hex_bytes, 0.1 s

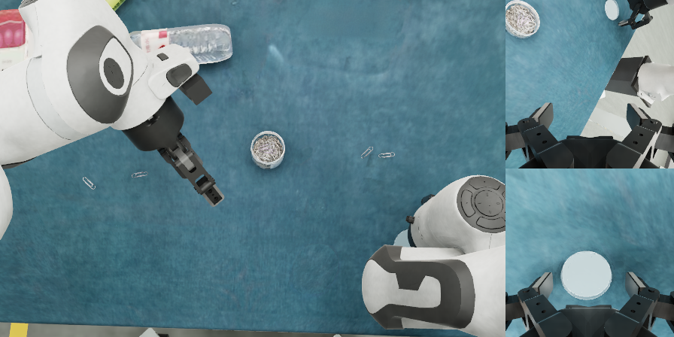R 266 995 146, 0 100 0, -29 0 -96, 85. L -70 816 211, 45 78 -44, 45 -62 -64, 85. Camera 1013, 0 96 27, 100 0 0

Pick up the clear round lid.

8047FB802800800800103800800800800800800004
